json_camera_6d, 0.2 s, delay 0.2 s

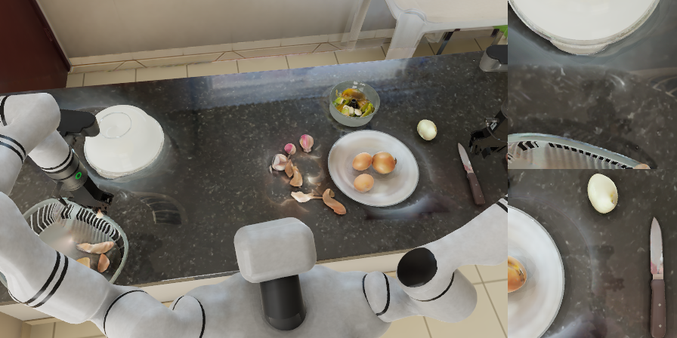R 488 -34 863, 1 52 85, 100 -1 0, 20. L -330 86 864, 2 50 87, 99 12 -9, 13. Camera 883, 0 -52 -85
{"right": {"position": [0.488, -0.034, 0.863], "rotation": [-0.008, -0.852, 0.523, 1.000, -0.010, -0.001], "gripper": 0.020}, "left": {"position": [-0.330, 0.086, 0.864], "rotation": [0.143, -0.858, 0.493, 0.990, 0.116, -0.085], "gripper": 0.013}}

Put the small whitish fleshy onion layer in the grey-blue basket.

{"right": {"position": [0.488, -0.034, 0.863], "rotation": [-0.008, -0.852, 0.523, 1.000, -0.010, -0.001], "gripper": 0.020}, "left": {"position": [-0.391, 0.106, 0.868], "rotation": [0.129, -0.851, 0.509, 0.992, 0.108, -0.070], "gripper": 0.000}}
